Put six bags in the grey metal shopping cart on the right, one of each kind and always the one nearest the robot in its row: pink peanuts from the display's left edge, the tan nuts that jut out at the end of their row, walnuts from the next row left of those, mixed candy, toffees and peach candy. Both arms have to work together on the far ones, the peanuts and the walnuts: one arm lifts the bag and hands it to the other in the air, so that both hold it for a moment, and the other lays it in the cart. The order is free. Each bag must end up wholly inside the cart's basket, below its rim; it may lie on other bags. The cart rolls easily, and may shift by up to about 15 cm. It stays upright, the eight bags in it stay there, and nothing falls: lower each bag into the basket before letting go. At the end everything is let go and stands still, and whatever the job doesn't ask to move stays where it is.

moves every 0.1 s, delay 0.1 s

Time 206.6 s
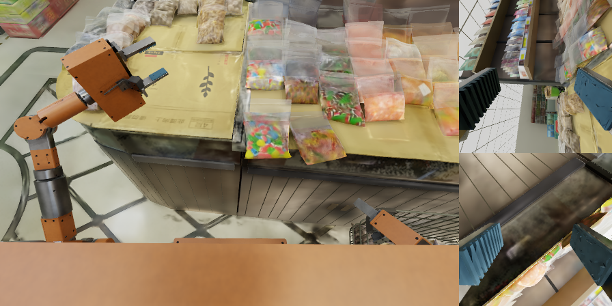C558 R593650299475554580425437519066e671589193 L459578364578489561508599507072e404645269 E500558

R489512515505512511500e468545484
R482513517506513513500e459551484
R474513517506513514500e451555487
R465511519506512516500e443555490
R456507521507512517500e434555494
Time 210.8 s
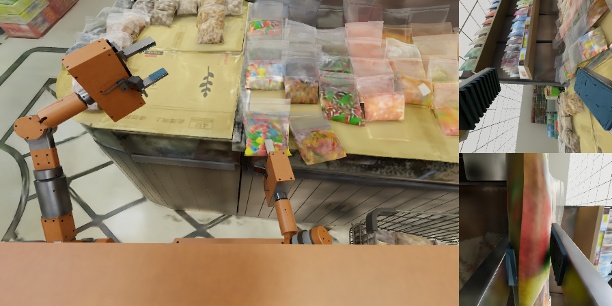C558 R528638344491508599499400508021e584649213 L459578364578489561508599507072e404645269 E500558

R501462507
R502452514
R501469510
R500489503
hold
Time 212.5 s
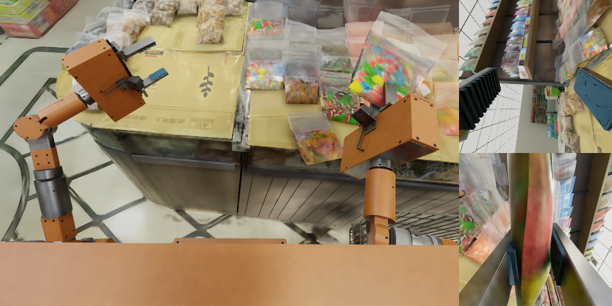C558 R578577335533490594518403484020e573650227 L459578364578489561508599507072e404645269 E500558

hold
hold
hold
R511506499498504500490e495499499
R542520494492514503490e484497493
R578541481485527507490e470492488
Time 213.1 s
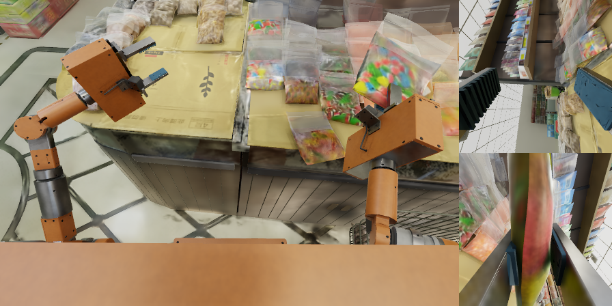C558 R583580335538493592518403485020e571649226 L459578364578489561508599507072e404645269 E500558

R601561458479537509490e462488482
R604576428474542511490e456483478
R591582399471545512490e454479478
R569577380470544511490e456477479
R542560379472538509490e463478483
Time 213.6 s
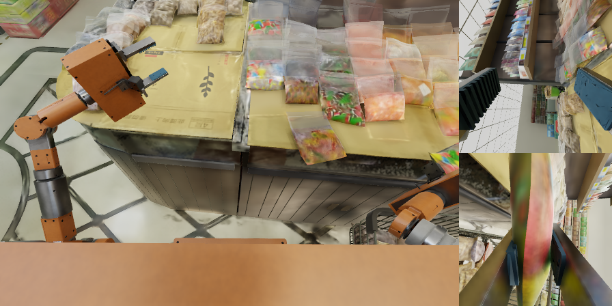C558 R633615297587536534535407510020e551642218 L459578364578489561508599507072e404645269 E500558

R520541395477530508490e471481487
R506521437486517505490e483488493
R501507477495506501490e493495497
R500502496
R500501500
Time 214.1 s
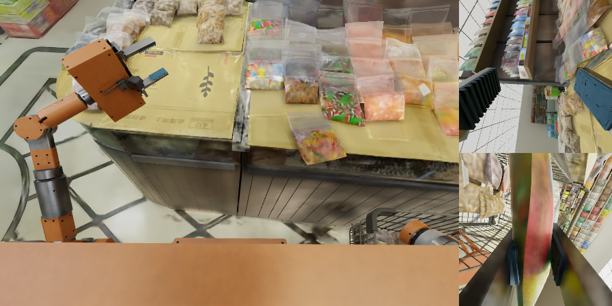C558 R641631260587548489549415519020e540635212 L459578364578489561508599507072e404645269 E500558

hold
hold
R502506505e503503502
R509523516502499502490e513509504
R519544527505499504490e526515506
R530562530508502506490e537520508
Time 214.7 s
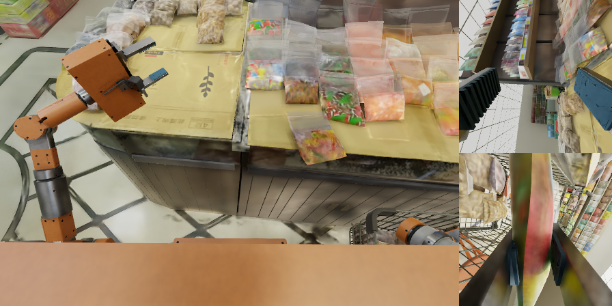C558 R643638265586551491551416517020e544637213 L459578364578489561508599507072e404645269 E500558

R538573525509505508490e544521510
R543578518510508510490e548520510
R545574509512511511490e548517510
R544562501512512510490e544513509
R534546497509511509490e534508508
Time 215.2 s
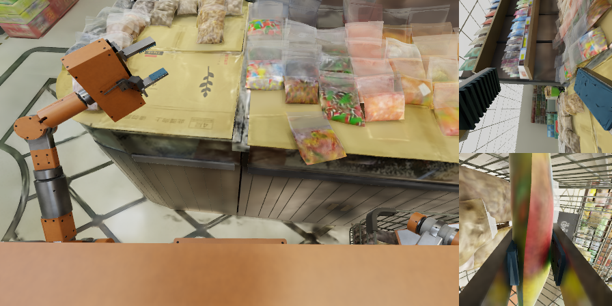C558 R663678275574567493566426492020e565646218 L459578364578489561508599507072e404645269 E500558

R520526497506508505490e521505506
R508509499502503501490e508502502
R502501500
hold
hold
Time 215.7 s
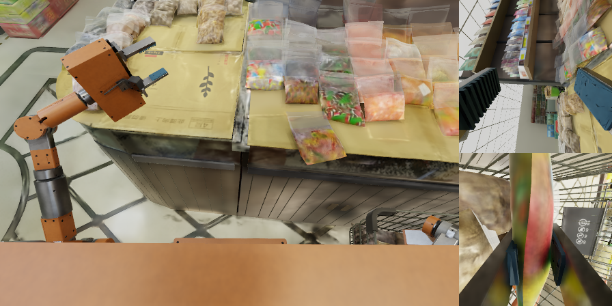C558 R671687274569572491570431481020e574648219 L459578364578489561508599507072e404645269 E500558

hold
R500502500
R500504500
R500505500
R500505500
R500505500
R500505500
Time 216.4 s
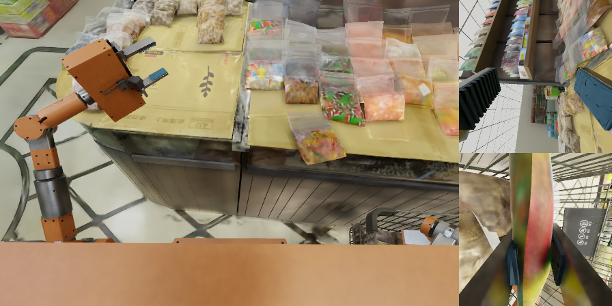C558 R671689275569572491569431481020e574648219 L459578364578489561508599507072e404645269 E500558

R500505500
R500505500
R500505500
R500505499
R500505499
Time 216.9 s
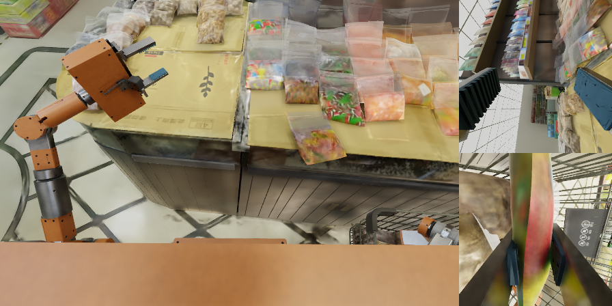C558 R671691275569571491569430481020e574648219 L459578364578489561508599507072e404645269 E500558

R500505500
R500505500
R500505500
R500505500
R499505500
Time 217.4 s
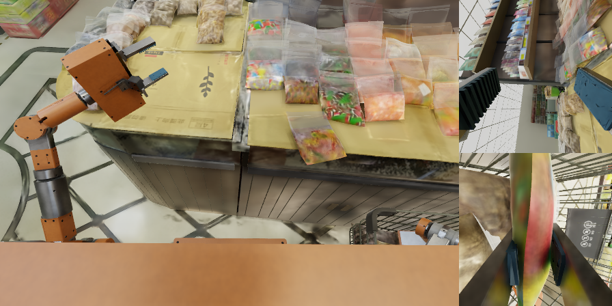C558 R672694275569571491569430481020e574648219 L459578364578489561508599507072e404645269 E500558

R499504499
R500504499
R500505500
R500505500
R500505499
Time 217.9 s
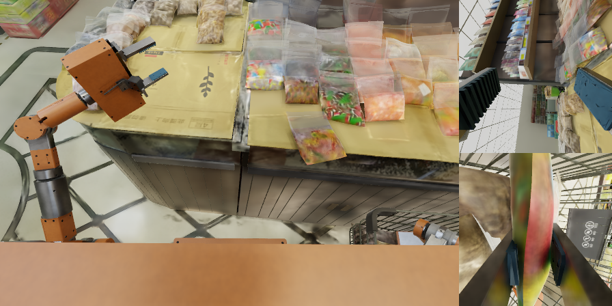C558 R672695275570571491569430481020e574648219 L459578364578489561508599507072e404645269 E500558

R500505500
R500505500
R499505500
R500505499
R500505500
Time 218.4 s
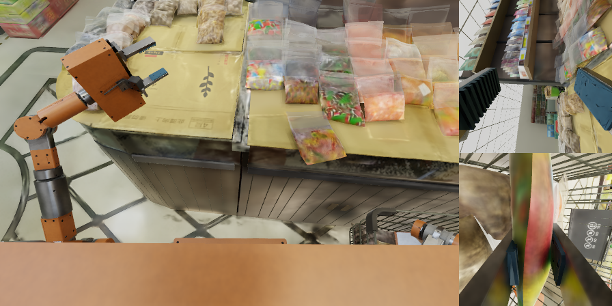C558 R672698275570571491569430481020e574648218 L459578364578489561508599507072e404645269 E500558

R500506500501500501490
R500506500
R500500500
R500500500
hold
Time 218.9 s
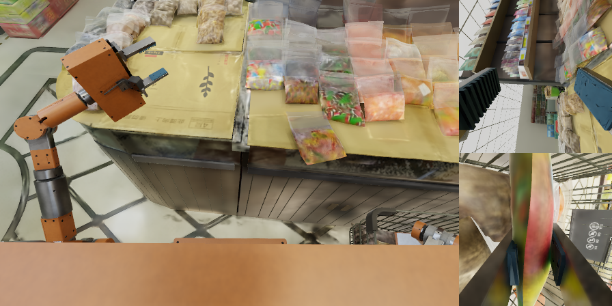C558 R673699275570571492569430480020e575648218 L459578364578489561508599507072e404645269 E500558

hold
hold
hold
hold
R500500500500500500533
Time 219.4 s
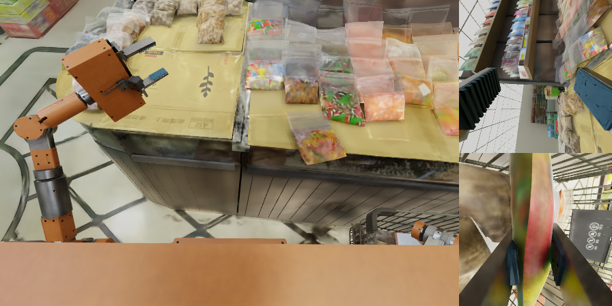C558 R673699275570571492569430480020e575648218 L459578364578489561508599507072e404645269 E500558

R500500500500500500533
R500501500500500500527
R500500500500500500514
hold
hold
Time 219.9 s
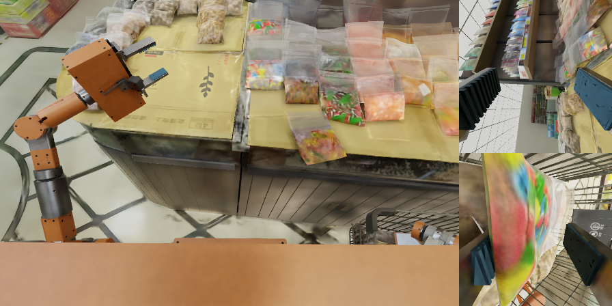C558 R673699275569572492569431480053e574648218 L459578364578489561508599507072e404645269 E500558

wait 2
R492488501
R485475502
R483471502
R483471502
R489471502500500500508
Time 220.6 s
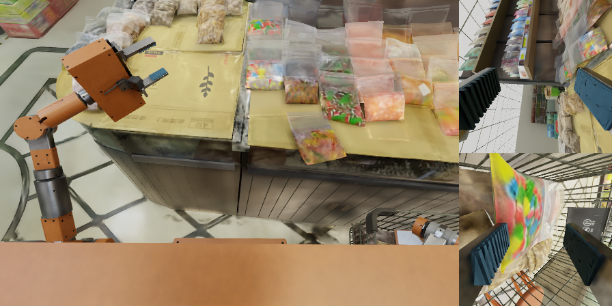C558 R667689275569572492569431481053e571648219 L459578364578489561508599507072e404645269 E500558

R496470502500500500508
R499470502
R499469502
R500483501
R501495501
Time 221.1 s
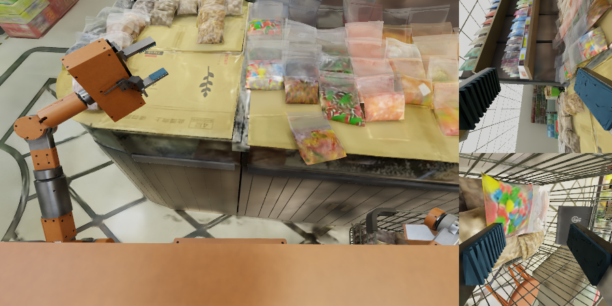C558 R663675276569572491570431481060e570648222 L459578364578489561508599507072e404645269 E500558

hold
hold
R502496502500497497500e501499491
R505485508499488490500e508498471
R503474517498477484500e516493448
R489469527497467481500e522486430
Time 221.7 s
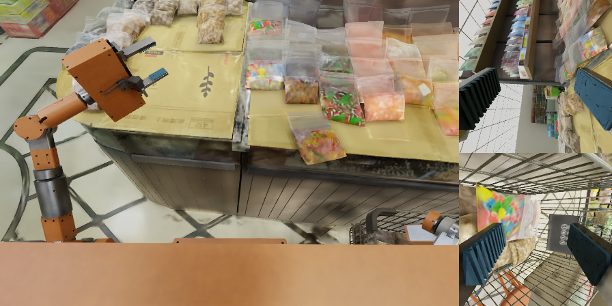C558 R665669279577564501564424490060e572646214 L459578364578489561508599507072e404645269 E500558

R465472532497460482500e527475419
R437481530496455486500e530464415
R415491520496456492500e530456420
R408499506497461498500e527454433
R421501496498470502500e521459451
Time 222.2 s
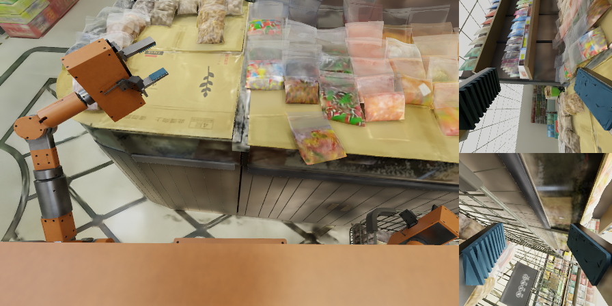C558 R636657295567545559533411531060e585632175 L459578364578489561508599507072e404645269 E500558

R450502493498483502500e513474472
R482503494498494501500e505490490
R497501498
hold
hold
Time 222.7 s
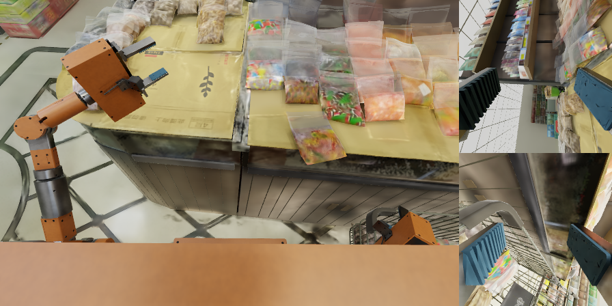C558 R618658293551548571527412540060e593622164 L459578364578489561508599507072e404645269 E500558

hold
R490496514503494500500e509504504
R464486544510479499500e536512515
R435473566516464498500e567518530
R419465562518456497500e586515543
R420466542517456496500e589504548
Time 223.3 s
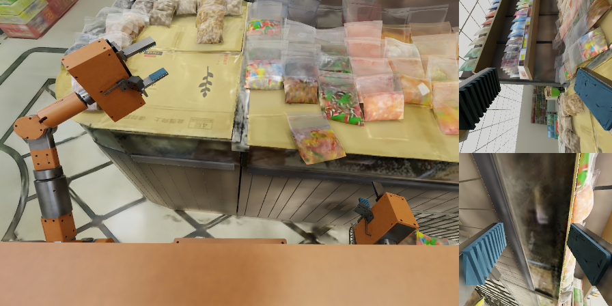C558 R597649313519533592512406531060e609625171 L459578364578489561508599507072e404645269 E500558

R439475521513464495500e574496544
R467486507508478495500e547493528
R490496502503492498500e517497511
hold
hold
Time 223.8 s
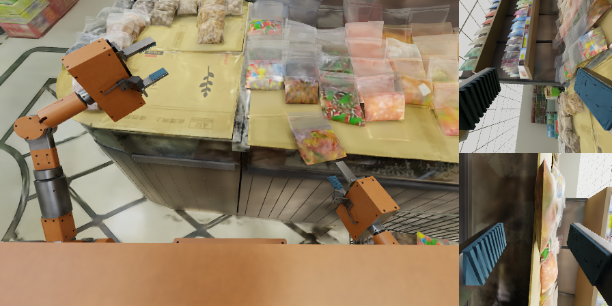C558 R575640322477517596495402517060e637625186 L459578364578489561508599507072e404645269 E500558

hold
hold
R498500506
R497500512
R497500514
R497500513
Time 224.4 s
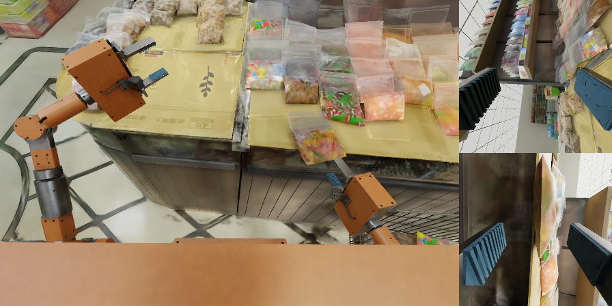C558 R574640326477517596496402517060e637628191 L459578364578489561508599507072e404645269 E500558

R496499513
R497499513
R497499513
R497500514
R496499514
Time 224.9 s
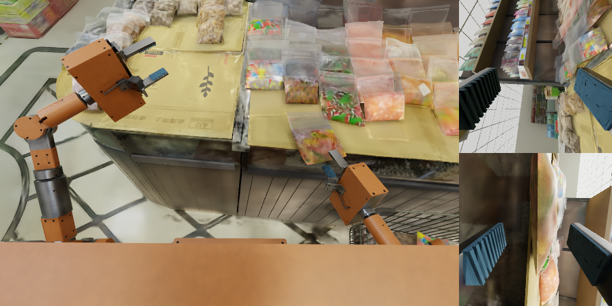C558 R573640332477517596496402517060e637631198 L459578364578489561508599507072e404645269 E500558

R496499514
R497499514
R497500512
R498500506500500500460
R500500502500500500460
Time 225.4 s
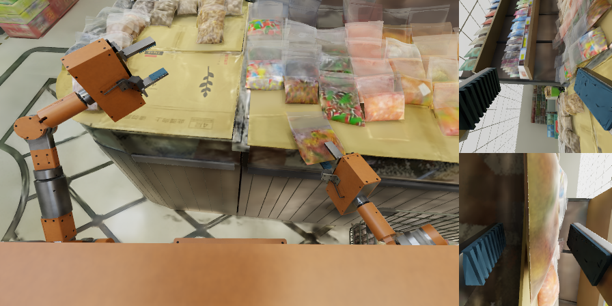C558 R571640339477517596495402517056e638634206 L459578364578489561508599507072e404645269 E500558

R500500500500500500460
R500500500500500500462
R500500500500500500474
R500501500500500499482
R500501500500500500483
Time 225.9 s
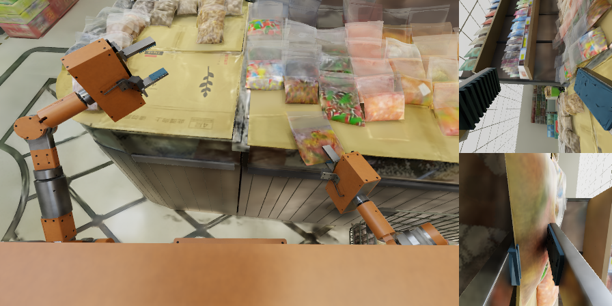C558 R571639339477517596496401516019e638635207 L459578364578489561508599507072e404645269 E500558

R500500500500500500483
hold
R500488500
R500476500
R501462507
R501451515
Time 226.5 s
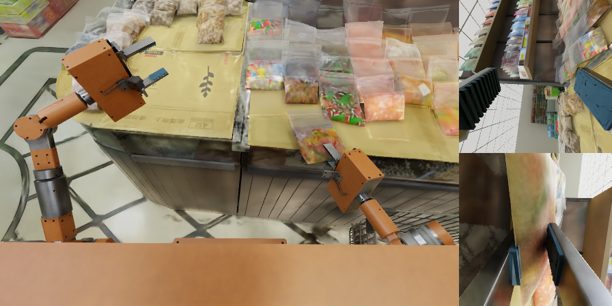C558 R571634339478519596495402519018e639634210 L459578364578489561508599507072e404645269 E500558

R501468510
R500490503
hold
hold
hold
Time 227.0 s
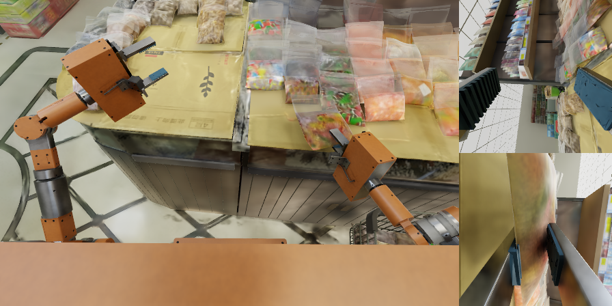C558 R571624342477518596495402517018e642635219 L459578364578489561508599507072e404645269 E500558

hold
R500498499501501501490e496502496
R501496497501503504490e488506488
R504494493502506508490e477509477
R510492489503510511490e466511464
R518493484502513513490e455509453
R529495478502517514490e445504441
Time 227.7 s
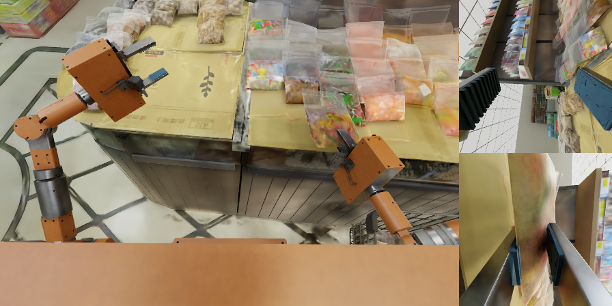C558 R575620339487511599509401512018e631637207 L459578364578489561508599507072e404645269 E500558

R541502471501521513490e436495433
R552508462499524510490e429484428
R562512452497527507490e425471429
R569516439495529502490e422457431
R568519428491528498490e421444438
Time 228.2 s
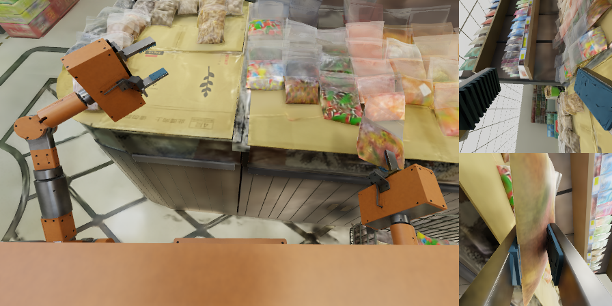C558 R603621319529510595528404502018e595629174 L459578364578489561508599507072e404645269 E500558

R566516420488526494490e424436450
R560513413485524491490e429430460
R551507413484521490490e433429473
R542500418483517489490e440433485
R532495426483514490490e449440494
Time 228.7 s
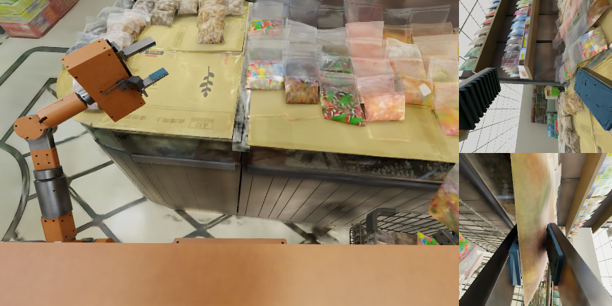C558 R635625276569521569515402514018e558597152 L459578364578489561508599507072e404645269 E500558

R524492439485511491490e460451500
R515493456488507493490e472465503
R507495475493504496490e484479503
R502499491e494492502
hold
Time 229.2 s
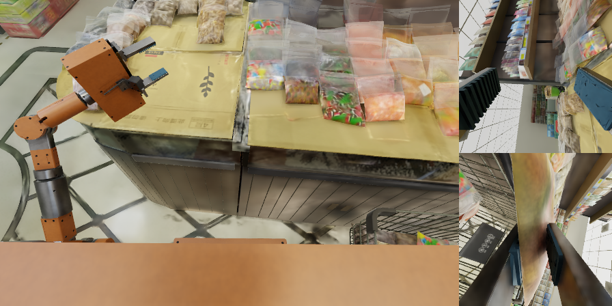C558 R644622252581524554506406533017e542577152 L459578364578489561508599507072e404645269 E500558

hold
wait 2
R503503498501501501490e503502499
R511510492501505502490e508511499
R521521486502510503490e512524501
R528532482504514505490e516537505
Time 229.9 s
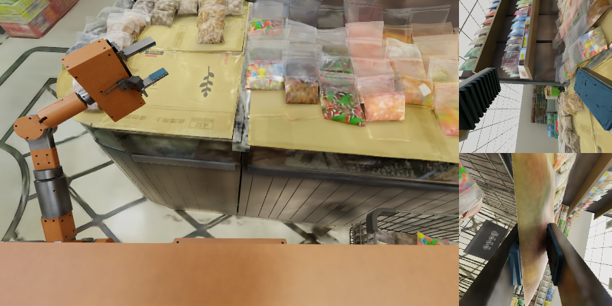C558 R648627248585525547511405531017e544583153 L459578364578489561508599507072e404645269 E500558

R532542479504518507490e520545508
R534552478504520510490e525552513
R532560481504521512490e527556519
R526565485503521515490e528557525
R519568491503520518490e528554530
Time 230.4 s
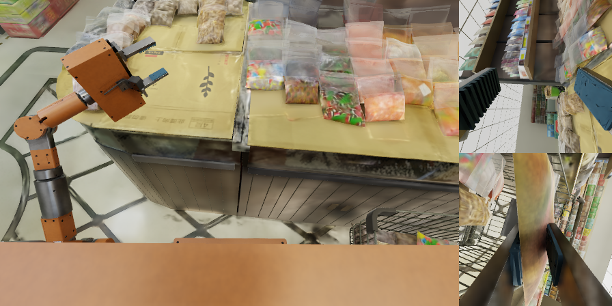C558 R663654236590540517538409517017e555605159 L459578364578489561508599507072e404645269 E500558

R514566499502518519490e529552534
R506560507502515519490e527545536
R500551513503512518490e524537534
R496541515503510516490e520529530
R497528515503507512490e515522525
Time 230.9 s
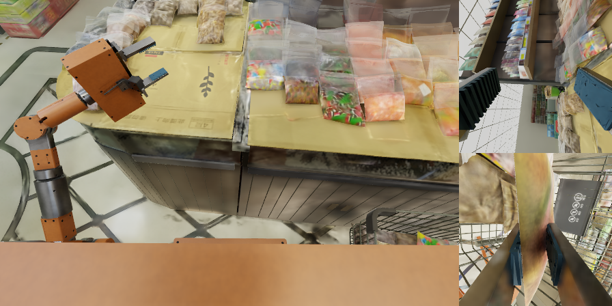C558 R666686237571570495570428497017e568628175 L459578364578489561508599507072e404645269 E500558

R498515510502503507490e509512515
R499505504e503504505
hold
hold
hold
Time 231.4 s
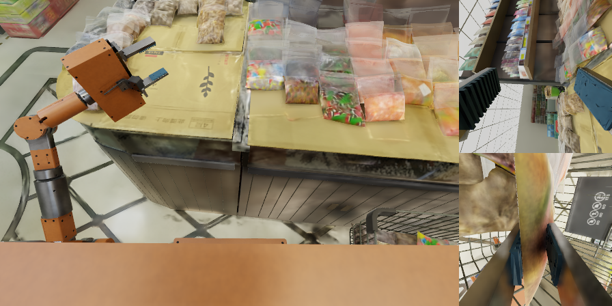C558 R665692240565576494576435492017e572634181 L459578364578489561508599507072e404645269 E500558

hold
R500502500
R501504501
R500505500
R500505500
R500505500
R500504500
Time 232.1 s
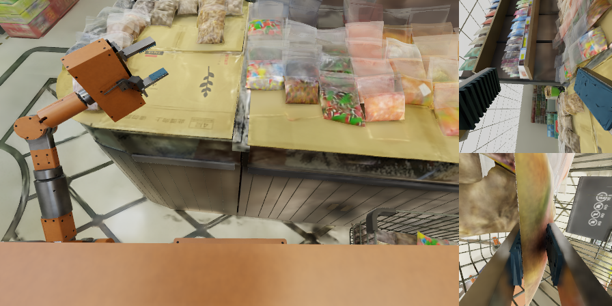C558 R666694240565576493576435493017e572634181 L459578364578489561508599507072e404645269 E500558

R500504500
R500505500
R500505500
R500505500
R500505500
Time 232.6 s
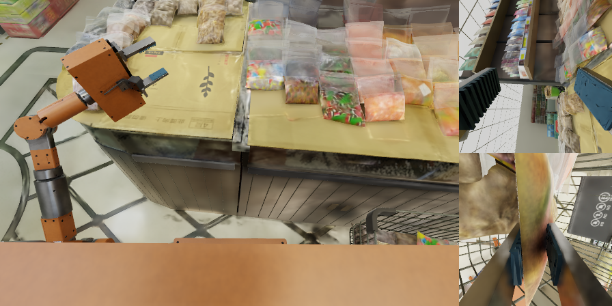C558 R666696240565576494575435493017e572634182 L459578364578489561508599507072e404645269 E500558

R500504500
R499504500
R500505500
R500505500
R500505500
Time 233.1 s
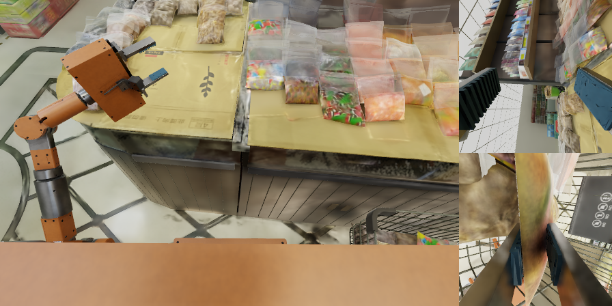C558 R666698241565575494575434492017e572634182 L459578364578489561508599507072e404645269 E500558

R499504500
R500500500
R500500500
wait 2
R500500500500500500532
R500500500500500500532
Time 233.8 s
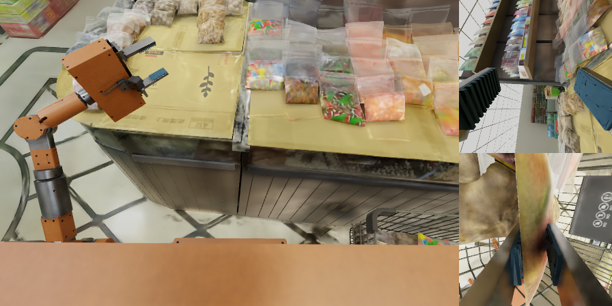C558 R667698240566575494575434492020e572634182 L459578364578489561508599507072e404645269 E500558

R500501500500500500525
R500501500500500500513
hold
hold
hold
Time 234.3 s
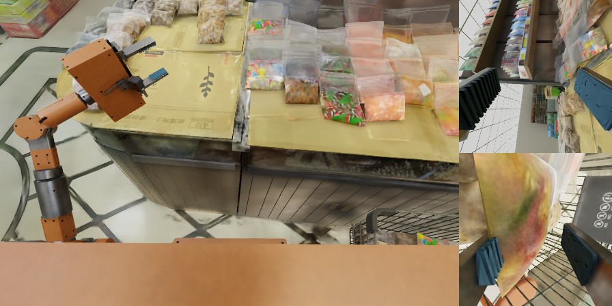C558 R666699240565576494575434493048e572634182 L459578364578489561508599507072e404645269 E500558

hold
R493487501
R486473501
R483469502
R483471502
R490460502
R497451500
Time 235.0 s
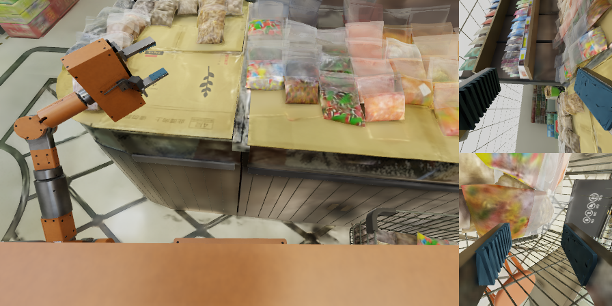C558 R658682241564576493576435492048e569633182 L459578364578489561508599507072e404645269 E500558

R499448500
R500447501
R501446502
R502445503
R502469502
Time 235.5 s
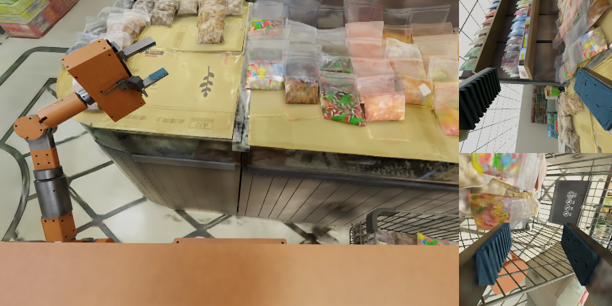C558 R657657240564576493576435493048e576636184 L459578364578489561508599507072e404645269 E500558

R503491502
hold
hold
hold
hold
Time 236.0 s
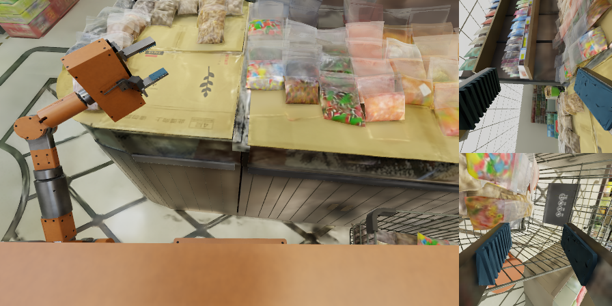C558 R659651242566575494575434493048e582639188 L459578364578489561508599507072e404645269 E500558

hold
hold
hold
hold
hold
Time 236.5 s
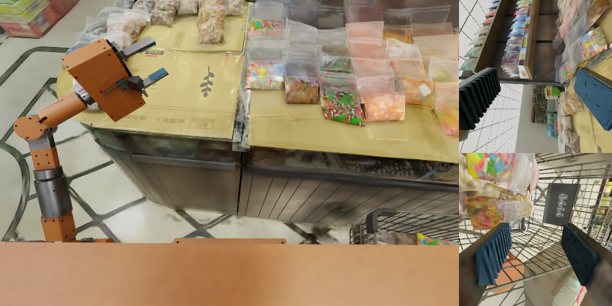C558 R659651242566575494575434493048e582639188 L459578364578489561508599507072e404645269 E500558

hold
hold
hold
hold
hold
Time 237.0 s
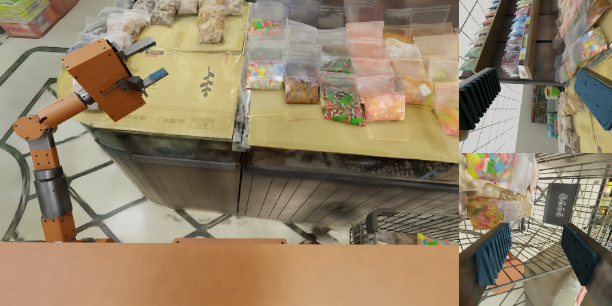C558 R659651242566575494575434493048e582639188 L459578364578489561508599507072e404645269 E500558

done
